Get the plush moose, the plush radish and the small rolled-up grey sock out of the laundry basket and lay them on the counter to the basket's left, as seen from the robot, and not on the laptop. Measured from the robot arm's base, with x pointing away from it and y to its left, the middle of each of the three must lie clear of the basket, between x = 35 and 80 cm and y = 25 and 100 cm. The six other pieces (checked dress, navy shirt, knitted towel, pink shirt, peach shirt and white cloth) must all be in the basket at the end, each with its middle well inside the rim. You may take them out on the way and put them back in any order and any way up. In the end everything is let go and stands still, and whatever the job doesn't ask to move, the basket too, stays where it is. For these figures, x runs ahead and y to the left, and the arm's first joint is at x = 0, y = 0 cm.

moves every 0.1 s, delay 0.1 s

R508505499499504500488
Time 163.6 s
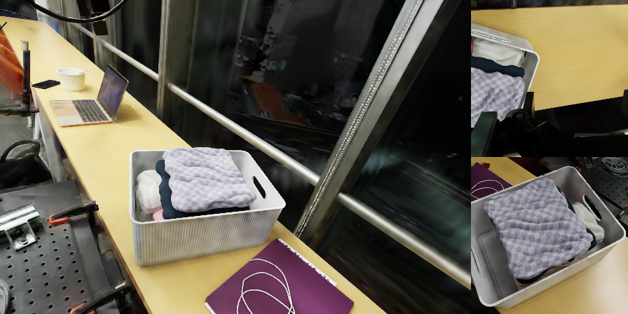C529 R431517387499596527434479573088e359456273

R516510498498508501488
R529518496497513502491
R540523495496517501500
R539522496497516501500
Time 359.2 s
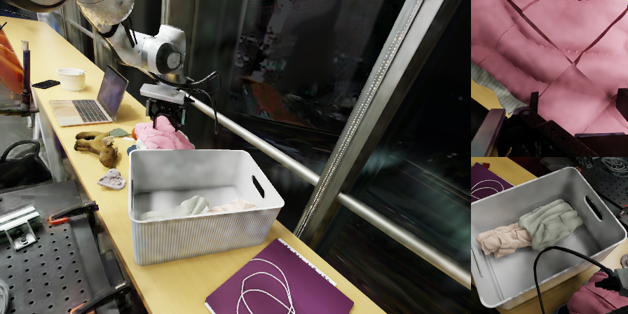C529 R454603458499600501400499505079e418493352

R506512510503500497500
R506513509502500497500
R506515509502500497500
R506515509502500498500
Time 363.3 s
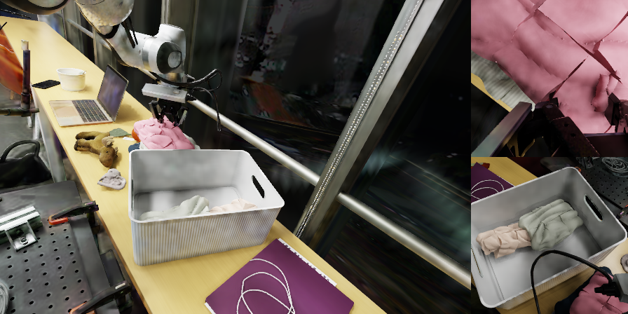C529 R456597460503600502400502506047e416492352

R496418498501522502490
R495438500501518502490
R494462500501512502490
R493483501500507502490
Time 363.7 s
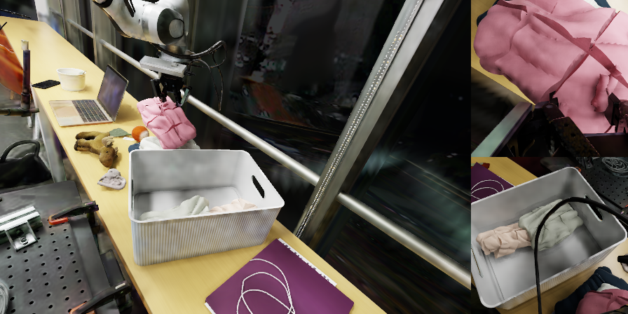C529 R456578459503600503402502521047e414486348

R494494501500505502490
R494496502500504502490
R495496502500503501490
R496496502
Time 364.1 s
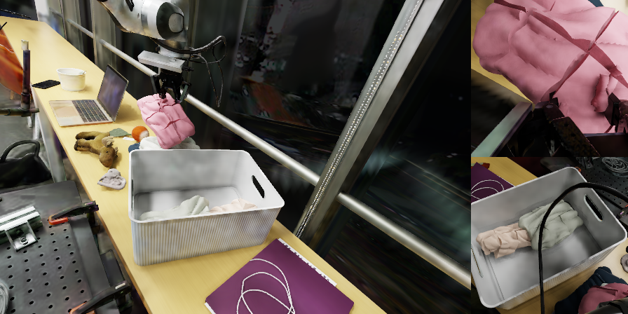C529 R455578459502600502403501524047e413485348

R498496502
R500495502
R502496501
R502497500
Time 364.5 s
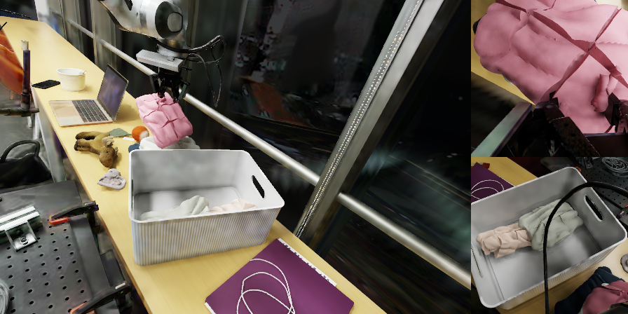C529 R455577460502600502403501525047e413485348

R501498500
hold
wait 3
R502482497500508501490
R504465494500516501490
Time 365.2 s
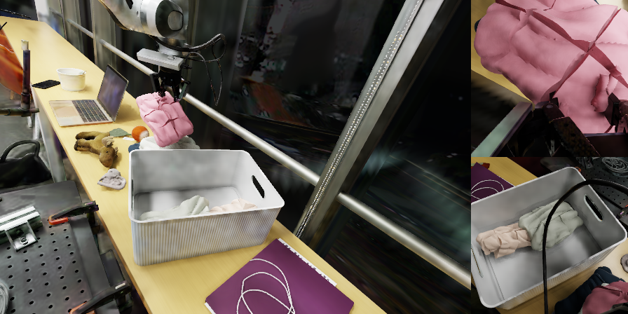C529 R455576460501600502404501527047e413484348

R510455485500522500490
R515453478500525500490
R520465468500525500490
R523478462500524500490
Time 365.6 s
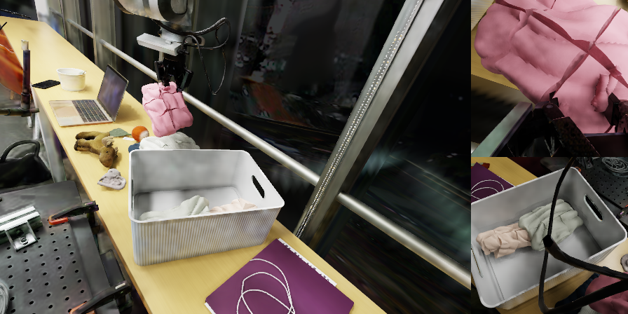C529 R459563456502600502413500548047e412480345

R520491463500520501490
R520500460499518501490
R521503458500518501490
R521504458500518501490
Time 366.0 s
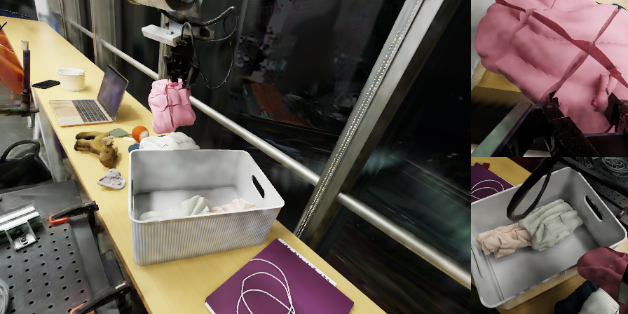C529 R467560446501600500424501565046e411475340

R522503457501518500490
R524502457502519500490
R523502458502518499490
R523503458502518499490
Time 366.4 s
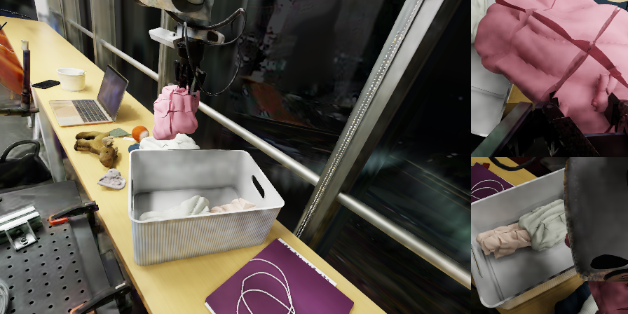C529 R475560434500600499438501578046e412471334

R522503458502518499490
R521503460503518499490
R522503460503518499490
R523503459503518499490
